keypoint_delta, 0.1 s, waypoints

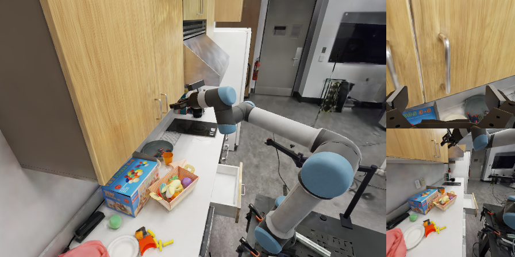R -77 367 895, -76 35 55, 59 0 81, 85. Camera 1168, 0 49 87, 100 0 0

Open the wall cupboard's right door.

R497502503523499531475499467
